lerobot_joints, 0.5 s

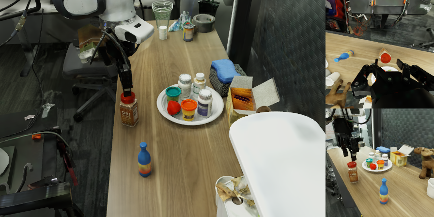R joints -4 -12 2 -136 0 125 -3, 468 -11 136, 0 1 -100, -2 100 1, 66. Camera 428 -697 635, 16 74 -65, 98 -22 -1
{"j1.pos": -3.5, "j2.pos": -11.7, "j3.pos": 2.3, "j4.pos": -136.2, "j5.pos": -0.1, "j6.pos": 124.6, "j7.pos": -3.3, "grip.pos": 80}

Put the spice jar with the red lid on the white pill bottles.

{"j1.pos": -3.9, "j2.pos": -10.9, "j3.pos": 2.8, "j4.pos": -135.3, "j5.pos": -0.2, "j6.pos": 124.2, "j7.pos": -3.1, "grip.pos": 80}
